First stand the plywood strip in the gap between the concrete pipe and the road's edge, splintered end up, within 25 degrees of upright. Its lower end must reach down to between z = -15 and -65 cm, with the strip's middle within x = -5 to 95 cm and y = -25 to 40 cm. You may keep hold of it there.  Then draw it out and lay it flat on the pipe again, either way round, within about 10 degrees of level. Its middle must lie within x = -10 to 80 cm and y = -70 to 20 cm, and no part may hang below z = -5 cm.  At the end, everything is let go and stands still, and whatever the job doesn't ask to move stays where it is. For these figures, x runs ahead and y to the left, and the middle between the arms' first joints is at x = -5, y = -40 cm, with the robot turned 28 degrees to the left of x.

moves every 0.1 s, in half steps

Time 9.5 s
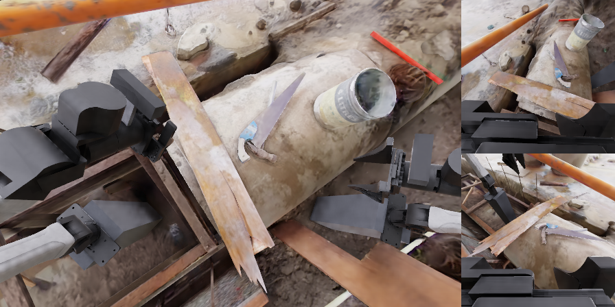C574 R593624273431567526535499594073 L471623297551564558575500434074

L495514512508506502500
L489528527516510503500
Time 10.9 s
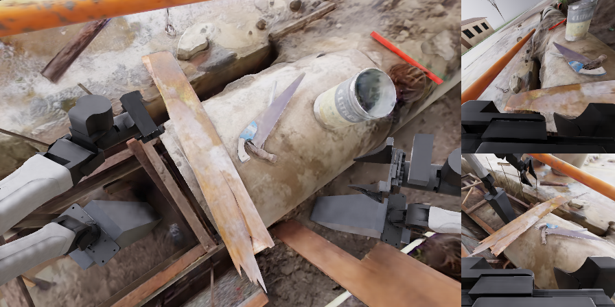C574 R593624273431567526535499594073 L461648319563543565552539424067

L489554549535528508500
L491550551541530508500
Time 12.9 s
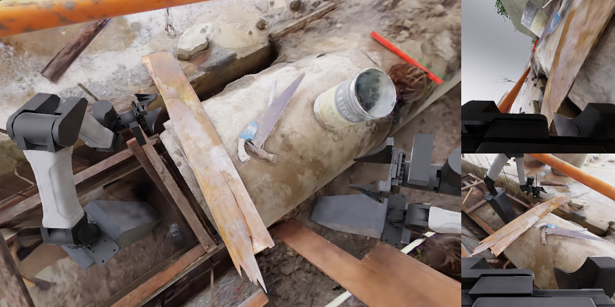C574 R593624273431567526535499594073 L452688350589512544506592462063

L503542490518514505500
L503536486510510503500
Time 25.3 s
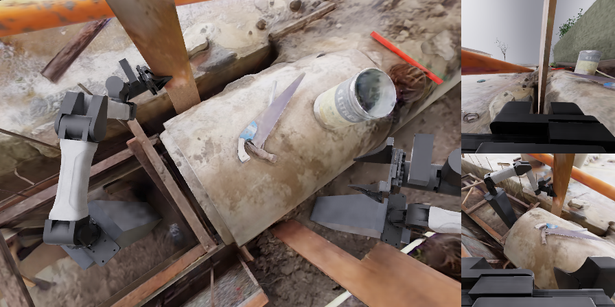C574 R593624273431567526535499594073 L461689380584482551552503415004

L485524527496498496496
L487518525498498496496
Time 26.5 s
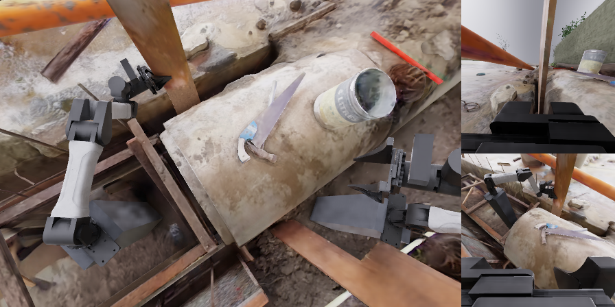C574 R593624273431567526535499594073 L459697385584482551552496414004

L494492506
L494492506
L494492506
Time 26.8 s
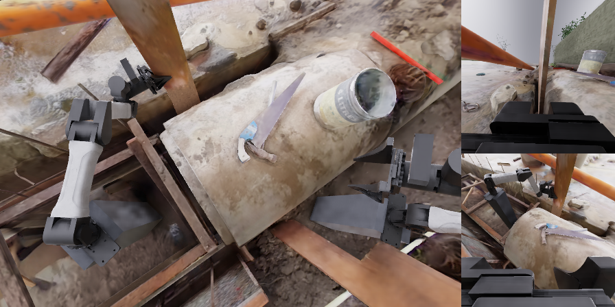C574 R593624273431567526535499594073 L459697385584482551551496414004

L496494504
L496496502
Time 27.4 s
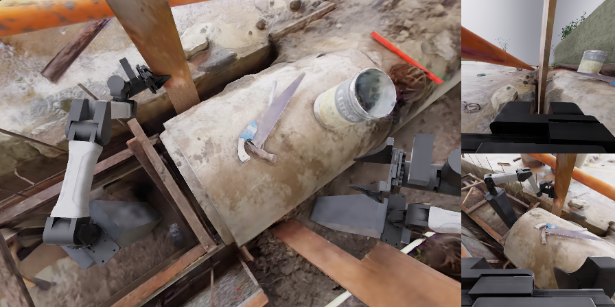C574 R593624273431567526535499594073 L458697385584482551552496415004

L511464479508498504496
L518436463512498505496
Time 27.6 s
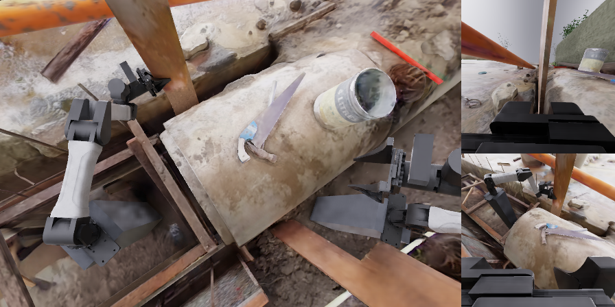C574 R593624273431567526535499594073 L457700383583484554554496416004

L526390460521500509496
L536348456529504508496
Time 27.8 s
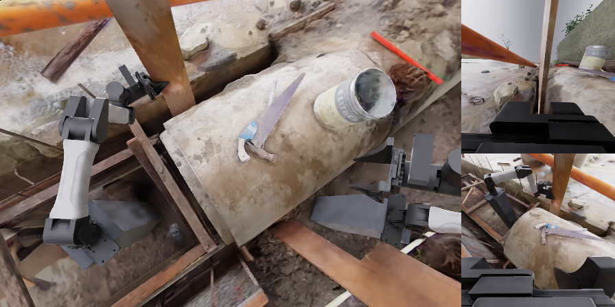C574 R593624273431567526535499594073 L457697379582486555555498417005

L538358472526506507496
L546358463530508506496
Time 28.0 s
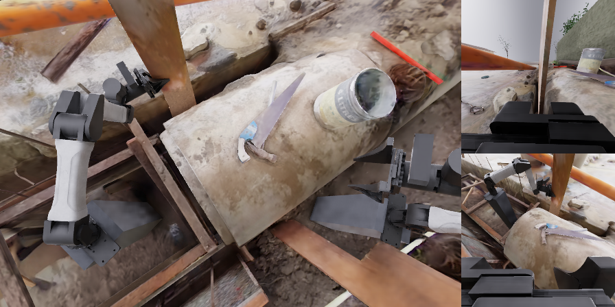C574 R593624273431567526535499594073 L459688377583485553554503416004

L545366453529506508496
L541368438529504510496
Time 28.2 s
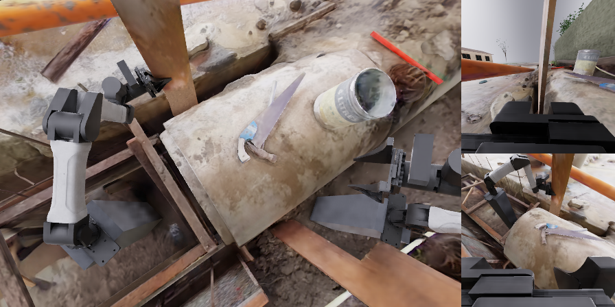C574 R593624273431567526535499594073 L462682372584485551553508415004

L539356438533502512496
L541346440535502510496
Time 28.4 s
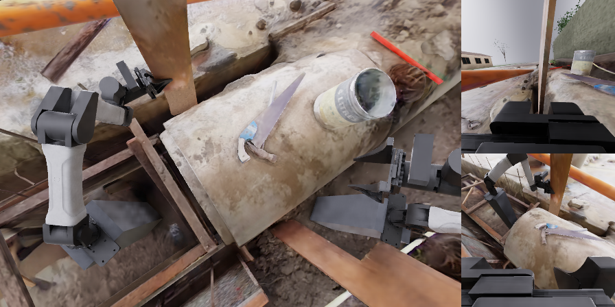C574 R593624273431567526535499594073 L465674367586486550552513415004

L541344438535500512496
L539350440535498512496
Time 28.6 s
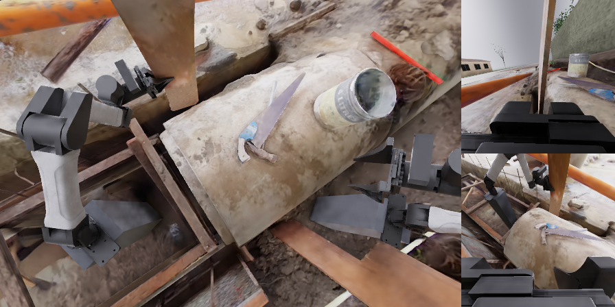C574 R593624273431567526535499594073 L468663362587484547550521416004

L528364434537498516496
L520380433537496520496
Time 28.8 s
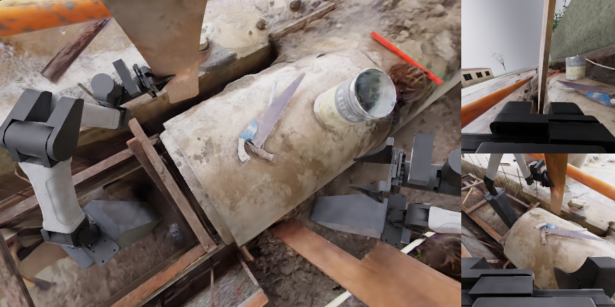C574 R593624273431567526535499594073 L470653357588483545548532418004

L512402431536494526496
L506416432536494528496
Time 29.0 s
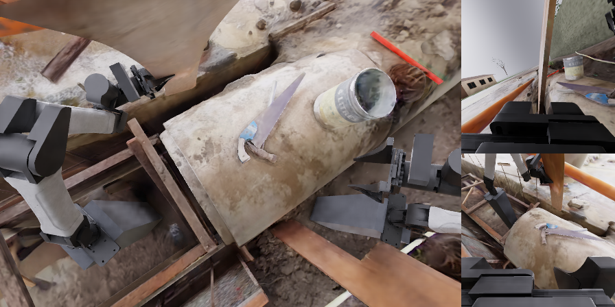C574 R593624273431567526535499594073 L471644352588483544546543423004

L497444444534492530496
L489470455534492532496
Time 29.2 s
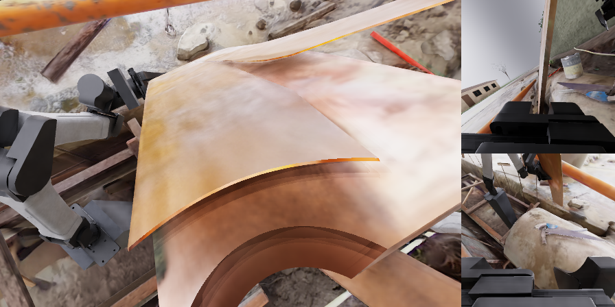C574 R593624273431567526535499594073 L471638348589485542543555429004

L475514477530492532496
L463550492526490535496
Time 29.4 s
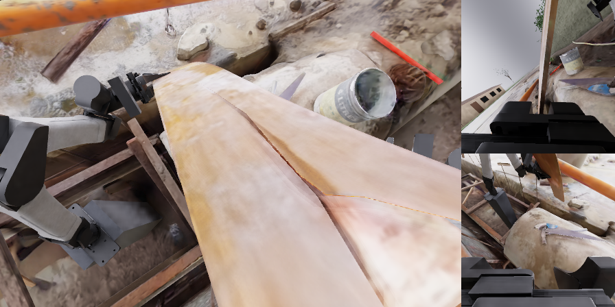C574 R593624273431567526535499594073 L470638347590487543540565436004

L458574502524492535496
L452586505524492535496
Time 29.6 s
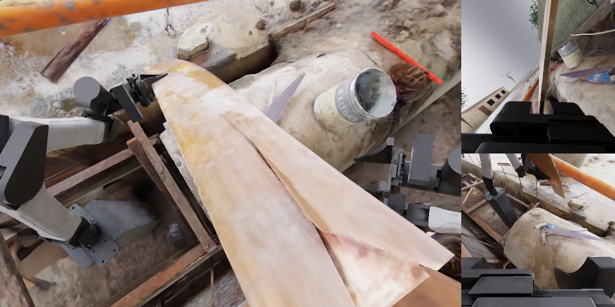C574 R593624273431567526535499594073 L467641348589491544536574443004

L456600508524496533496
L464610506520498531496
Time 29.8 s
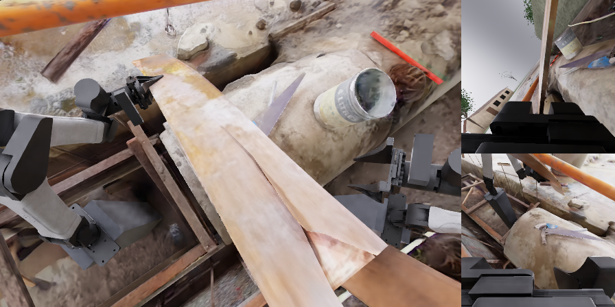C574 R593624273431567526535499594073 L463648350589495546531580449004

L478590499517502523496
L488580501517506519496
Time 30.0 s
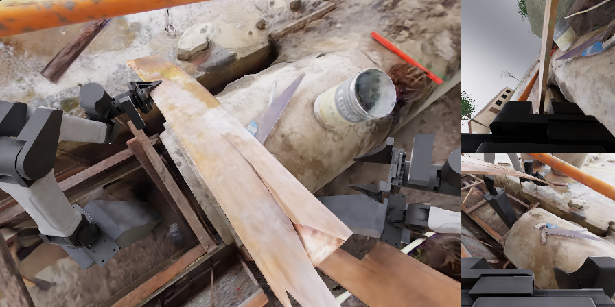C574 R593624273431567526535499594073 L460657351588500547526584452004

L494570502521510517496
L498566506523512515496
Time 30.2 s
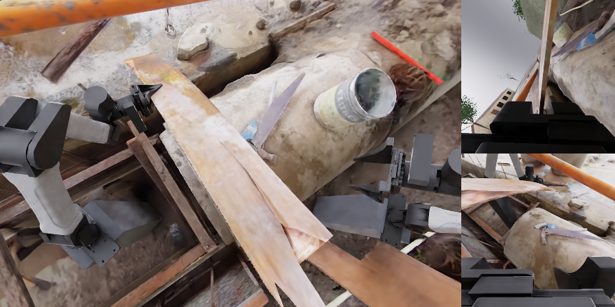C574 R593624273431567526535499594073 L459664352589502546521587455004

L499568510523512515496
L499570510521510515496
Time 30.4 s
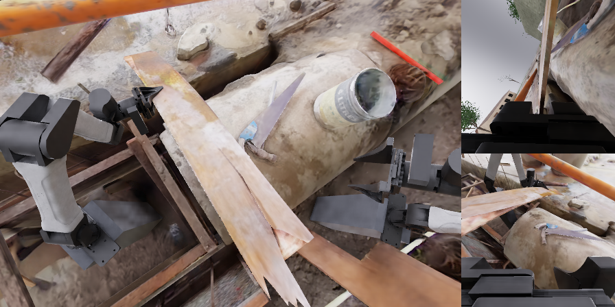C574 R593624273431567526535499594073 L459670354589503545517590460004

L501566510519510513496
L500572508519510513496
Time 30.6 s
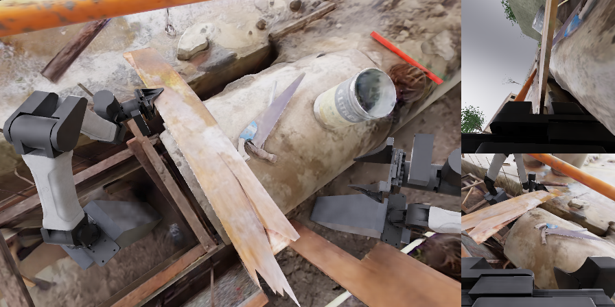C574 R593624273431567526535499594073 L458676356589504545513593465004

L498578508517512513496
L498570504515512511496
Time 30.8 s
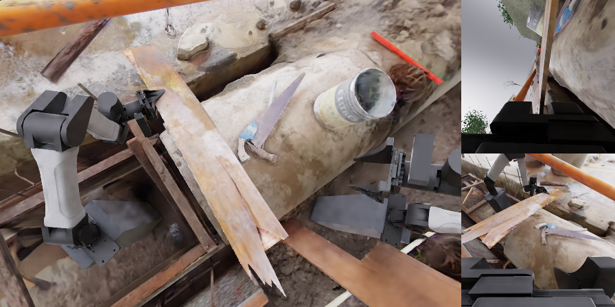C574 R593624273431567526535499594073 L458682358590505544509595470004

L500568500511510509496
L502560496508510508496
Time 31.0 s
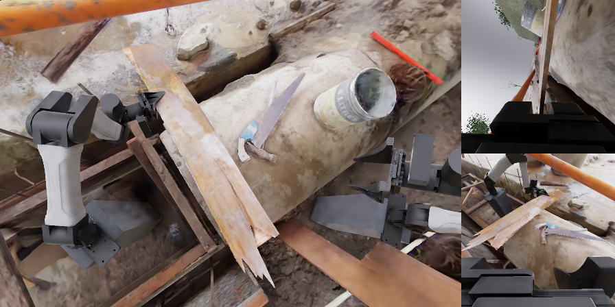C574 R593624273431567526535499594073 L457688359590507543506596474004

L506546492504510506496
L507542488500508502496
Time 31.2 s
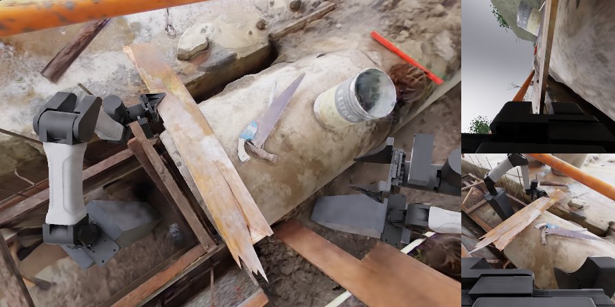C574 R593624273431567526535499594073 L457691360590507543503597477004

L507538486496508500496
L507538486496508500496
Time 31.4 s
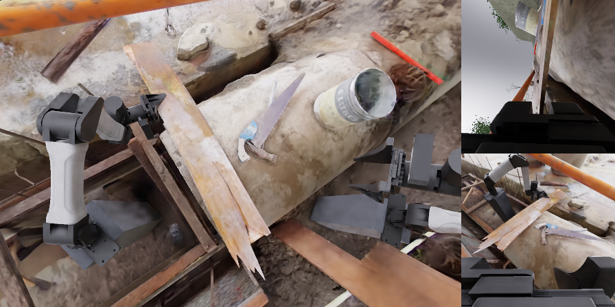C574 R593624273431567526535499594073 L457693360590507543502598479004

L505534484494508498496
L505528484492506498496
